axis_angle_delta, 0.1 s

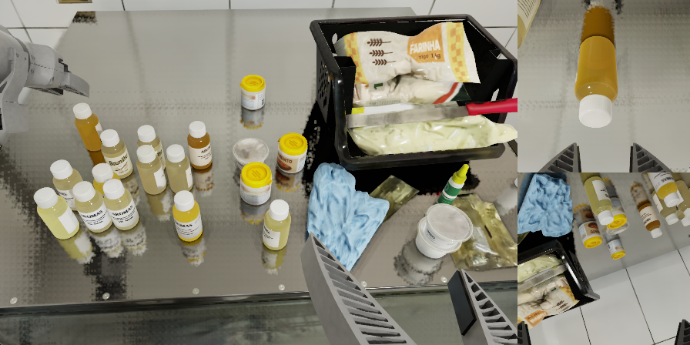R 363 -264 296, 92 1 -39, 11 95 30, 119. L 816 140 133, 67 -7 -74, 11 99 0, 41. Camera 246 -148 547, 65 -7 -75, -7 -100 4

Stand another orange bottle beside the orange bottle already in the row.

left position: -0.2 -0.4 0.0; rotation: -0.74 0.57 -0.34 0.6; gripper: 4.2
